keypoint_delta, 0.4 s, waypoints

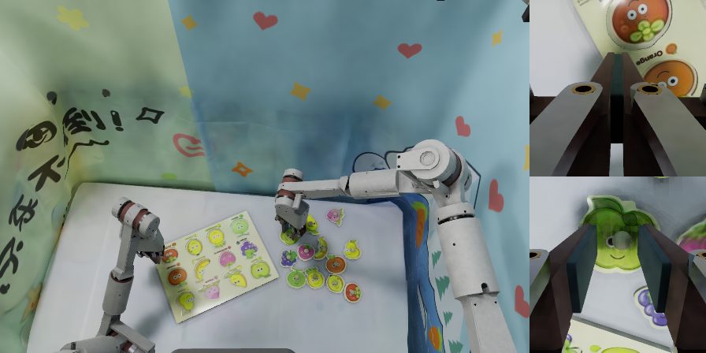R 45 1226 506, 0 100 -1, 76 -1 -65, 26. L -317 1189 418, 0 100 0, 100 0 -4, 0. Camera 1252, -2 87 49, 100 2 0

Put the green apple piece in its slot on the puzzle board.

R499503500522500483482500517 L506500497500500499500500499
